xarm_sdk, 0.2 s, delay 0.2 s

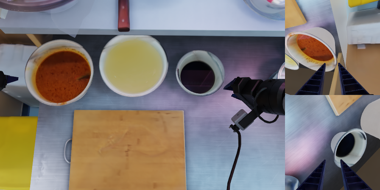R 436 -268 141, 23 37 -90, 49 75 44, 36. L 453 393 180, 25 -31 -92, 23 94 -26, 32. Camera 195 -4 973, 26 1 -97, 2 -100 0
right.set_servo_cartesian([435.9, -268.2, 141.1, 153.9, -0.2, 147.3])
right.set_gripper_position(294)
left.set_servo_cartesian([452.6, 393.1, 180.3, -164.4, 18.1, 170.9])
left.set_gripper_position(259)

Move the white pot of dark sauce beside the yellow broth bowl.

finish()
